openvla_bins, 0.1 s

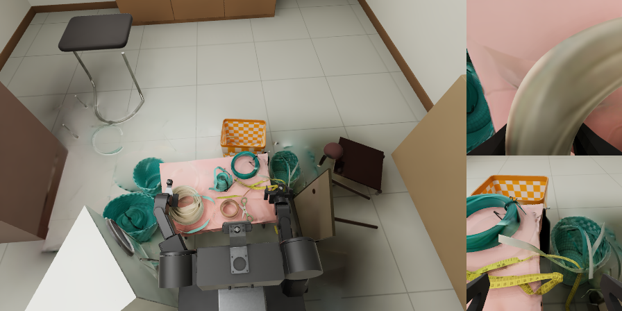R 231 169 1406, -4 -58 81, 100 -3 2, 99. L -331 242 1442, 6 15 99, 100 6 -7, 45. Camera 1383, -3 -54 -84

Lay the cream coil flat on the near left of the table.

128 128 128 128 128 128 253 127 129 130 128 128 128 0
